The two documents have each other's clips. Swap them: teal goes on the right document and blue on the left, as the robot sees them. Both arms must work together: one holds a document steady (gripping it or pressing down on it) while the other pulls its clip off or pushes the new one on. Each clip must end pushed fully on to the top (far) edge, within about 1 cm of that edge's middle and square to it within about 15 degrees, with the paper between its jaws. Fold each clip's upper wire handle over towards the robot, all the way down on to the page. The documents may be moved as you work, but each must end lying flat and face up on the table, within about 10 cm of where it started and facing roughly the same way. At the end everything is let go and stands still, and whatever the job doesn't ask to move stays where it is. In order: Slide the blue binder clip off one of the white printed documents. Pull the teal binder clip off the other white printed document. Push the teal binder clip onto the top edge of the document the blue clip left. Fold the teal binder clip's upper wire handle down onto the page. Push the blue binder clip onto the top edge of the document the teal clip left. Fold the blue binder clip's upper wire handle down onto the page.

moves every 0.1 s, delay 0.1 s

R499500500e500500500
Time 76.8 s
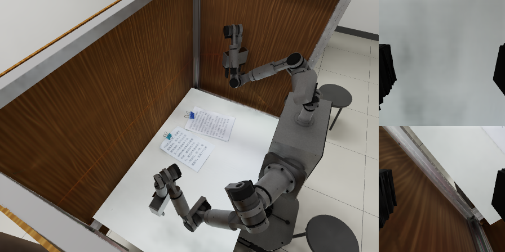C553 R567739523501600498408500461072e566722488 L473769326500600502545498589072e503753304

R497501501500499499500e499499499 L500501497
R494501503500499498500e498497497 L500501497
R490502504500499497500e497495495
R487502504500498496500e496494494
R484503503499497495500e496492493
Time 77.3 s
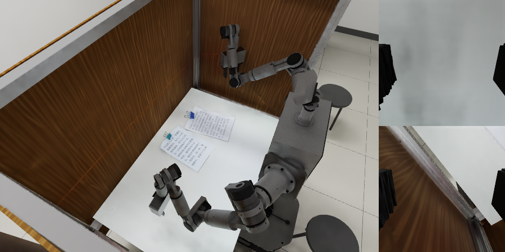C553 R564740525506600498409505459072e565720487 L473769326500600502545498589072e503753304

R481503504500496494500e495491492
R477504503500495494500e495490491
R474505502501495494500e494488490
R471506500501494494500e494487488
R469508497501493494500e494486488
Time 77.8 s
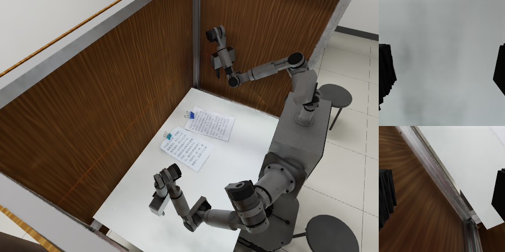C553 R551742527517598500414515452072e562714482 L473769326500600502545498589072e503753304

R467509495502493494500e495486487
R464510492503492494500e495485486
R463511488504491495500e495484486
R463512483504491495500e496484485
R464513479504490495500e496483485
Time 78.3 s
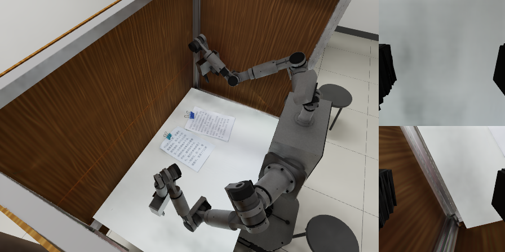C553 R532748523527596510424528441072e560706475 L473769326500600502545498589072e503753304

R465514476504489496500e497483485
R467515472504490497500e498483485
R470515469504490498500e498483484
R473516467504489498500e499483484
R477517465504490498500e500483485
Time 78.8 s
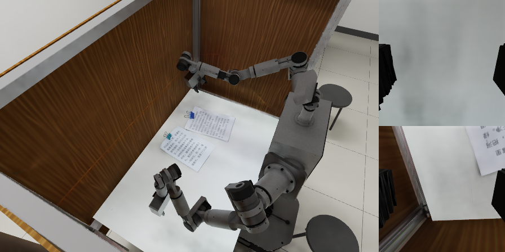C553 R515756509529593524438537430072e558696467 L473769326500600502545498589072e503753304

R482517464504490499500e501485485
R486516464503490499500e501487484
R490517464503491499500e501486487
R495514468503492500500e502490486
R499515469502493500500e503493487
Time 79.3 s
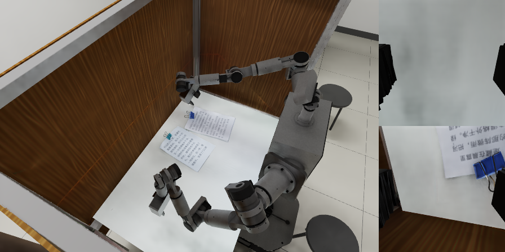C553 R508764490524591534452542423072e559688461 L473769326500600502545498589072e503753304

R500515472502493500500e502486490
R503511477502494499500e501487491
R505512478501495499500e501492492
R505512480500496499500e502494493
R504508486501497500500e502495495
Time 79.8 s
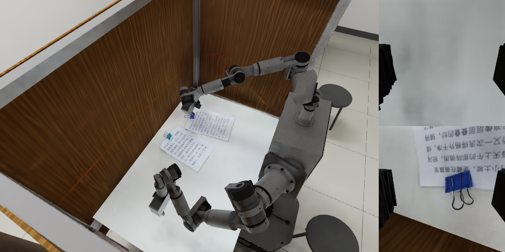C553 R509770478521589540461545420072e560683456 L473769326500600502545498589072e503753304

R505507489e502495496
R503503496e501498498
R501501498e500500499
R501502498
hold
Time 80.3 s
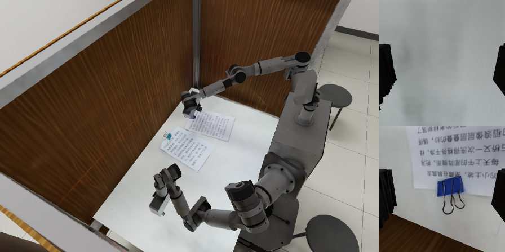C553 R510772475520589540462545419072e560682455 L473769326500600502545498589072e503753304

hold
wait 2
R500501501500499500500e500500500
R496503503501498501500e500498501
R492505504501497503500e499497503
R489508504500496504500e500494503
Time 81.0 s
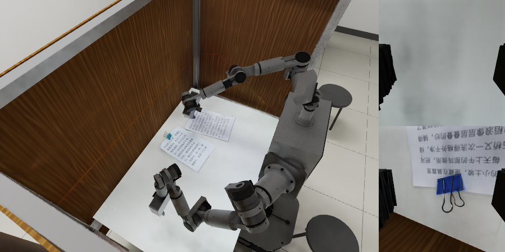C553 R508773475517590541463545418072e560681455 L473769326500600502545498589072e503753304

R486507509501494505500e500492504
R484510510500493506500e500490505
R483510512500493507500e500489506
R483511514500492507500e500488506
R484512515500491507500e500487507
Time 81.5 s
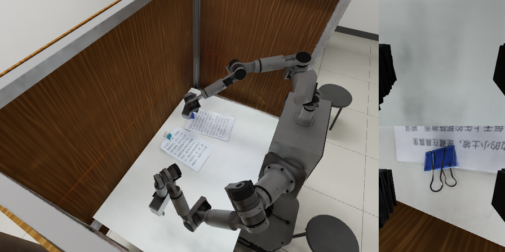C553 R499779480501591542469540414072e560677458 L473769326500600502545498589072e503753304

R487512516499492508500e500486508
R490511517498492508500e501484509
R493510519498492507500e501485509
R497510520498493506500e501486510
R501509520497494506500e502485510
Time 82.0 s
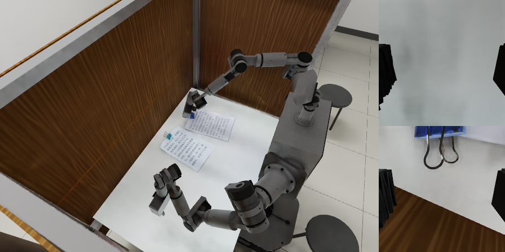C553 R493786488481591537478533408072e561669462 L473769326500600502545498589072e503753304

R506508521495495506500e502484510
R510505521495496506500e503483510
R513503521495497506500e503484511
R516501520494498505500e504485510
R519499520494499505500e504486510
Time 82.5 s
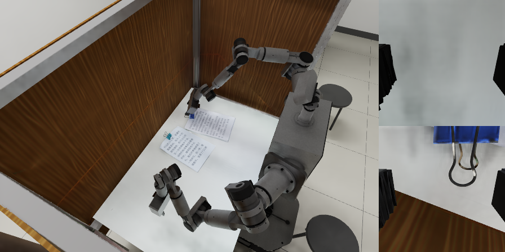C553 R498789496468592524484520403072e562662468 L473769326500600502545498589072e503753304

R519497519494500505500e504486510
R521495517494500505500e504487509
R520493515495502505500e504488507
R520493514495502504500e504489507
R516492512495502504500e504491507
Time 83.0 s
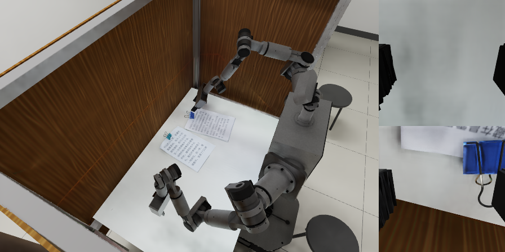C553 R507787502459590513482506402072e564655472 L473769326500600502545498589072e503753304

R516493511496502503500e503492506
R512493509497503503500e503494504
R509494508498502502500e502495503
R505496506e501497502
R503498506e500499501
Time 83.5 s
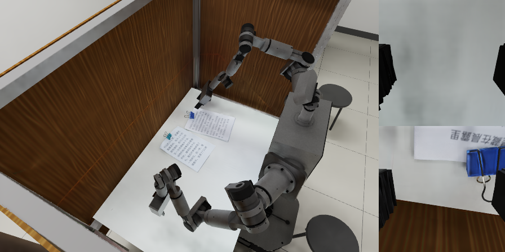C553 R513784504456590508480499402072e565652474 L473769326500600502545498589072e503753304

R501499505
R501499505
R501499504
R500499504
R500499503
hold
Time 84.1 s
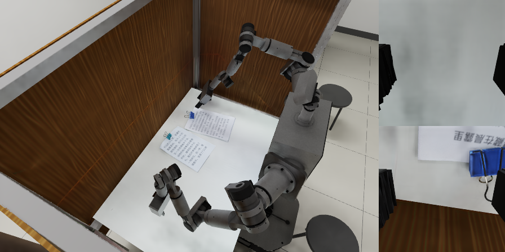C553 R513784505456589509480500402072e565652475 L473769326500600502545498589072e503753304

hold
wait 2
L499500503e500500501
L497500511501502502500e499499503
L494500523502505504500e498498505
L492500535503507505500e496496508
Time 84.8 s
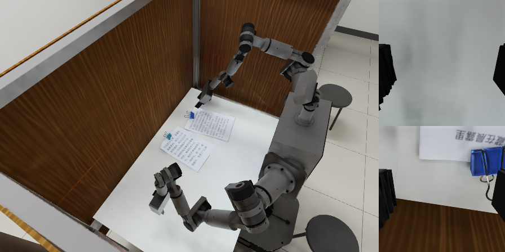C553 R513784505456589509480500402072e565652475 L471769331497600504548498588072e503752305

L491499546504509506500e495495511
L493498556505511507500e494493514
L496498565506512507500e494492516
L501499573506513508500e494491518
L508499578507515508500e494490519
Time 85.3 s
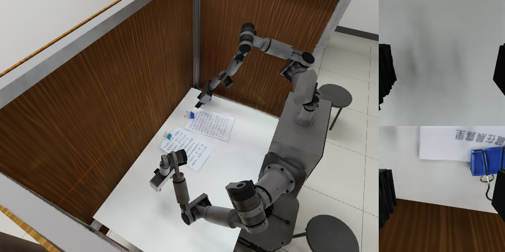C553 R513784505456589509480500402072e565652475 L468768363486598516565497576072e501749312

L516500582508516508500e495490520
L524501584508516508500e496489522
L532504583508517507500e496487523
L539507580508518506500e497487523
L545510576507518505500e498486524
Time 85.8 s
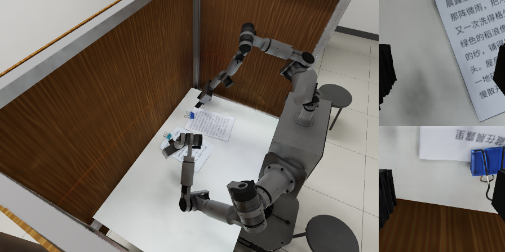C553 R513784505456589509480500402072e565652475 L482770408482591537585496552072e498743323

L550513570507517505500e499485524
L553516562507517504500e500486523
L554519554506517504500e501486522
L552522546505515503500e502486522
L550524539504514503500e503487521
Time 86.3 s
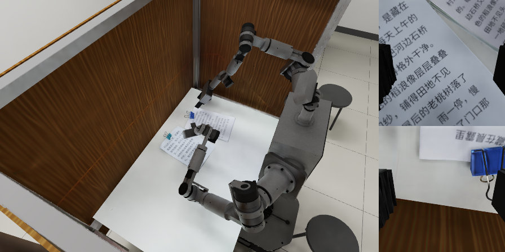C553 R513784505456589509480500402072e565652475 L510779440490584553597497523072e498736335

L546525531504514503500e504488519
L542525525504513502500e503489517
L535525519503511501500e504489515
L529523514502510501500e504490514
L524521510501508502500e504492513
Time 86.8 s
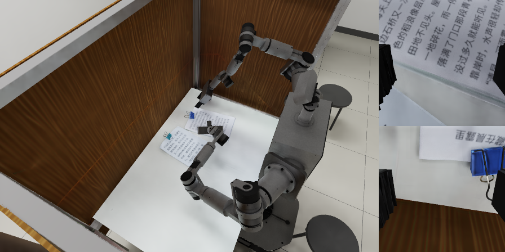C553 R513784505456589509480500402072e565652475 L532792454501580560600498500072e500731343

L519518508501507502500e504493511
L515514505501506501500e503495508
L509510503501504500500e501496505
L505506501e501498503
L501503500e501499501
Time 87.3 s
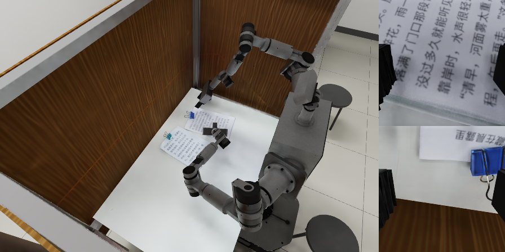C553 R513784505456589509480500402072e565652475 L539798456506579561600499492072e501728347

hold
hold
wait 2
L500504500
L500509501
L500512501
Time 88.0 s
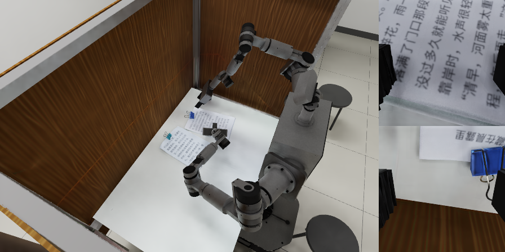C553 R513784505456589509480500402072e565652475 L538800457505579562600500492072e502728347

L501513500
L500509500
L500503500
hold
hold
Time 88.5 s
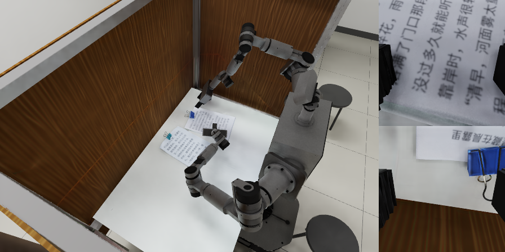C553 R513784505456589509480500402072e565652475 L539802458505578562600500491072e503729348

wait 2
L503501503499503500500
L507501507499506500500
L506501507500506500500
L506502506500505500500
L506502506500505500500
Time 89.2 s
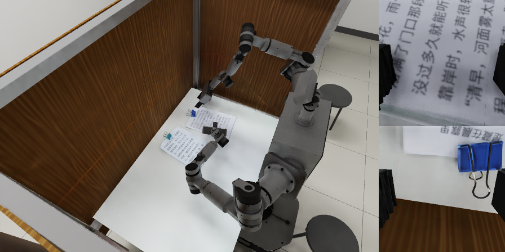C553 R513784505456589509480500402072e565652475 L540802461510578562599500483072e504726351

L506501506500505501500e501488510
L505501504499504501500e501488509
L504501503499504500500
L504501504500504500500
L503501503500503500500
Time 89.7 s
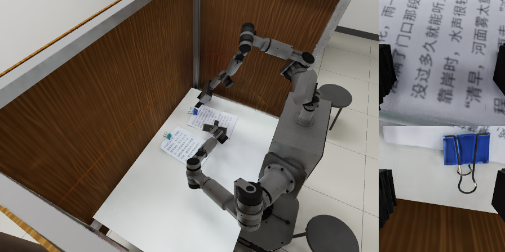C553 R513784505456589509480500402072e565652475 L543802464515578561597500476072e505722355

L504501503500503500500
L504501503500503500500
L504501502499503500500
L502501501
L502500501500502500500
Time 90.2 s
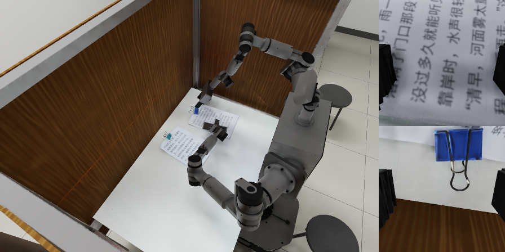C553 R513784505456589509480500402072e565652475 L544802466517579559596500472072e506720357

L503501501
L502501502e501493505
L502501502500502500500e501492506
L501501501
L502501501
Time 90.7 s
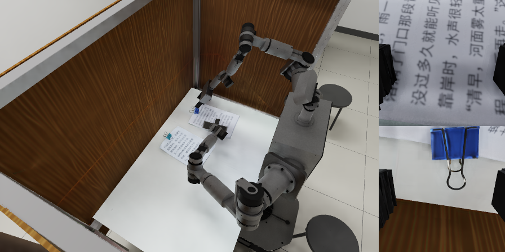C553 R513784505456589509480500402072e565652475 L545802467519578559595500469072e507718359

L502501501500502500500
L502500501
L501501501499501500500
L502501501500502501500
L503500501
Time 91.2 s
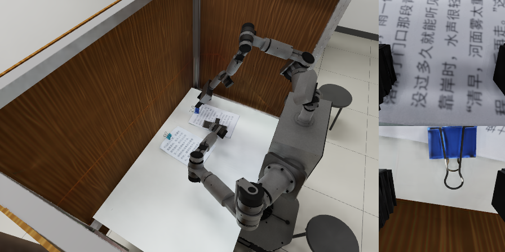C553 R513784505456589509480500402072e565652475 L546802468520578559594501467072e508717360

L502501501500502500500
L502501501
hold
Le500495503
Le500495503
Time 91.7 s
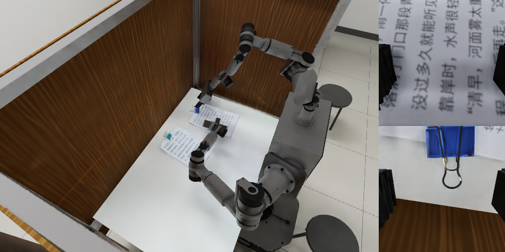C553 R513784505456589509480500402072e565652475 L546802468521578559594501465072e509717361

hold
hold
L500500500
hold
hold
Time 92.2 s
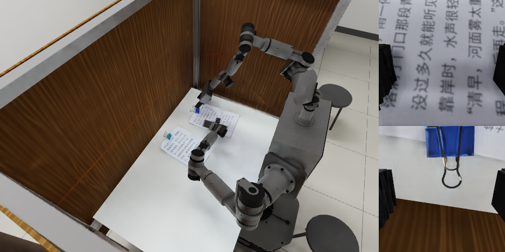C553 R513784505456589509480500402072e565654475 L546802468521578558594501465072e509716361

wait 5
R493508499e496508501
R478524499500497500500e490525508
R470535500500496500500e486537514
R478530501e490531512
R492514501e496515506
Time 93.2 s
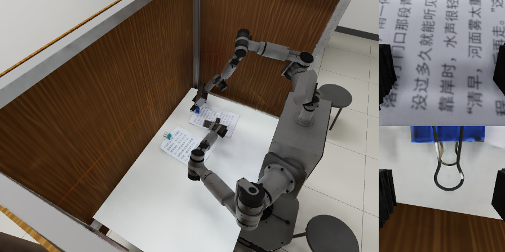C553 R503795506455589508483500401072e562661478 L546802468521578558594501465072e509716361

R499503501
hold
hold
hold
R500501500500500500460
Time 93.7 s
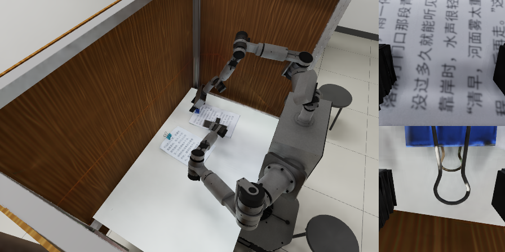C553 R503796506456589508483500401072e561664479 L546802468521578558594501465072e509716361

R500500499500500500460
R500500500500500500460
R500500500500500500464
R500500500500500500481
R500500500500500500482
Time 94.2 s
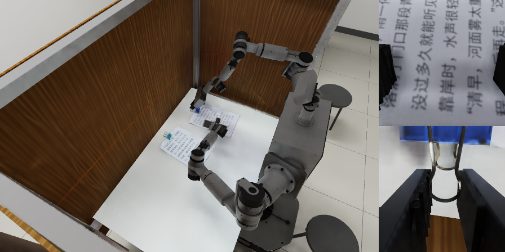C553 R503796506456589508483500401019e561664479 L546802468521578558594501465072e509716361

R500500500500500500482
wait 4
R495500503500503500490
R491500506500506500490 L500501500
R488499506500507501490
R488500506500507500490
R488499505500507500490
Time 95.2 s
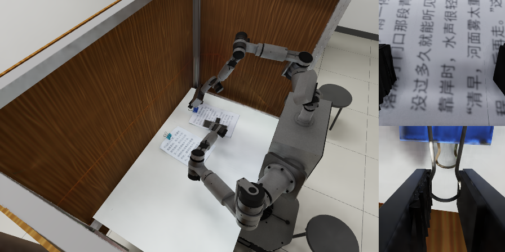C553 R499795508457589513474501404019e560665480 L546802468521578559594501465072e509716361

R488499505499507500490
R488500500500506501490
R490500496500506501490
R492500491500503500490
R493500488
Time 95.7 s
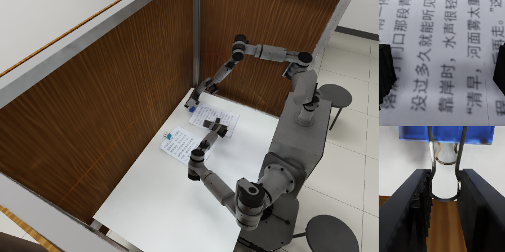C553 R493795508457589517464500407019e560667479 L546802468521578559594501465072e509715361

R494500488500501500490
R494500488500502500490
R495500489 L500495500e497491502
R495500490500501500490 L500489500e494487502
R496500493 L499488500
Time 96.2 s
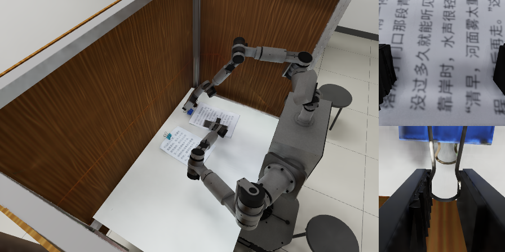C553 R490795502458589518461500408019e560668475 L548801467522579557593500464072e508714361

R496500493 L497488499
R496500492500501500490 L496487497
R496500492 L496487497
R496500492500501500490 L496487497
R496500492 L495487496
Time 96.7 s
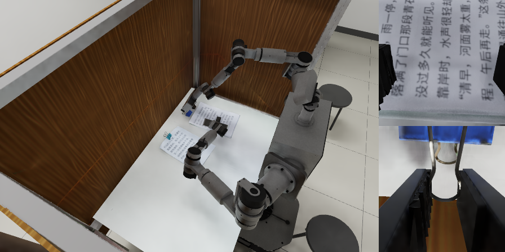C553 R488795499458589519460500408019e559669472 L546795465522579557593500464072e504710360

R496500491500501500490 L495488496
R496500492 L495488496
R496500493500501500490 L495488496
R497500493 L496488497
R498500495 L497491498
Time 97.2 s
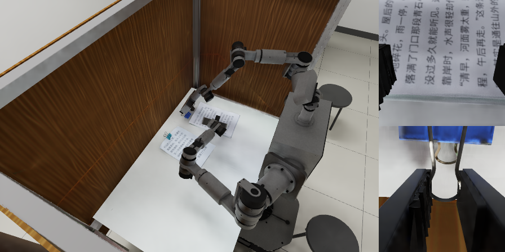C553 R486795495459589519459501409019e559671470 L544789463522579557593500464072e499706358

R498500496500501500490 L497492498
R498500496 L497492497
R497500494 L497492498
R497500495499501500490 L497493498
R498500496 L497494498
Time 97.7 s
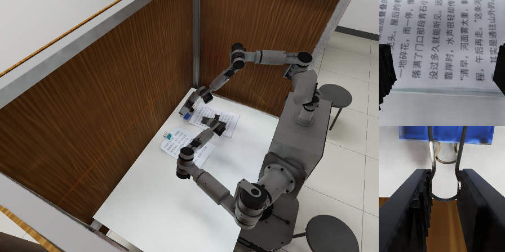C553 R485795492459589520457500410019e559671469 L543786461522579557593500464072e497704357

R499500497 L498495499
R499501497 L499497500
R498501496
R498501496500501500490
R498500496
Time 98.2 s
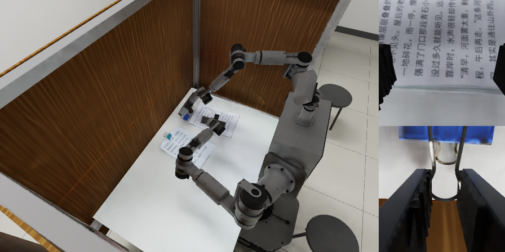C553 R484795490459589520456500410019e559672468 L542785461522579557593500464072e496703356

R498500497
R498500497
R499501497
R499501498
R499501498
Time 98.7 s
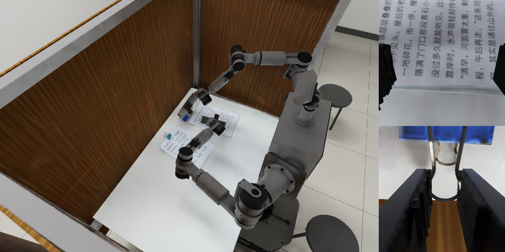C553 R483795489459589520456500410019e559673467 L542784461522579557593500464072e496703356

R499501498
R499501498
R499501498
R499501498
R499501498
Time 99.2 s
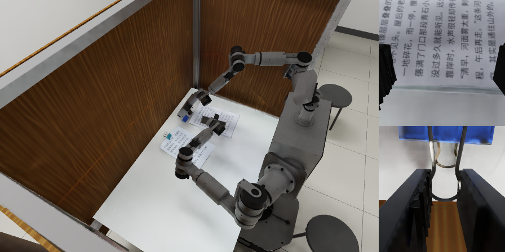C553 R483795488459589520456500410019e559674467 L542784461522579557593500464072e496703356

R499501498
R499501498
R499501498
R499501498
hold
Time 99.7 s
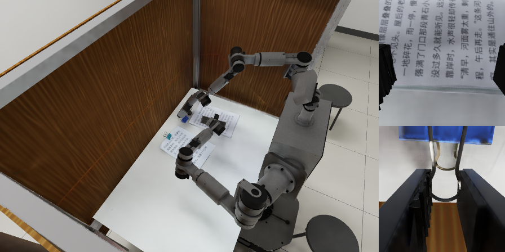C553 R482796487459589520456500410019e559674467 L542784461522579557593500464072e496703356

hold
hold
hold
R500500500500501500522
R500500500500500500522
R500500499500500500510
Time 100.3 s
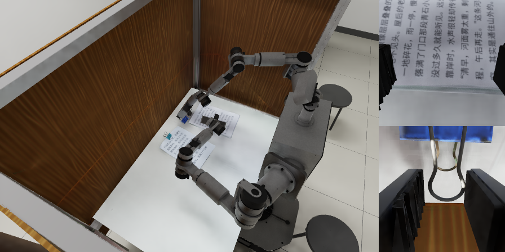C553 R482796487459589520456500410040e559674466 L542784461522579557593500464072e496703356

hold
hold
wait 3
R500487498
R501474496
R499469489
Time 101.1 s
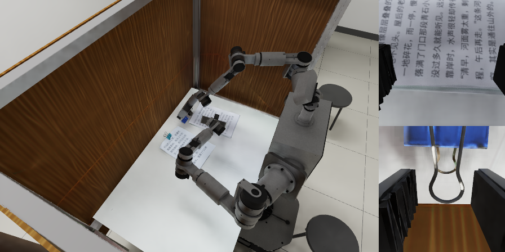C553 R483791486460589520455500411040e560671466 L542784461522579557593500464072e496703356

R498468485
R499481490
R499494497
hold
hold
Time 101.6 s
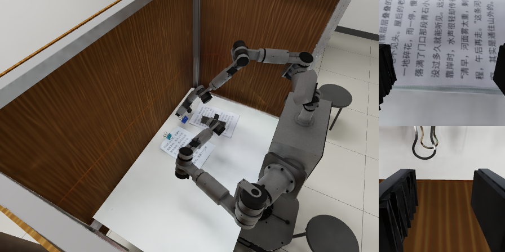C553 R482783482459589520455499411040e562664464 L542784461522579557593500464072e496703356

hold
L497501500e499500499
L490502500502500501500e495498496
L479503500505501503500e490495492
L468505498506502504500e487493489
L461507494506502504500e484491486
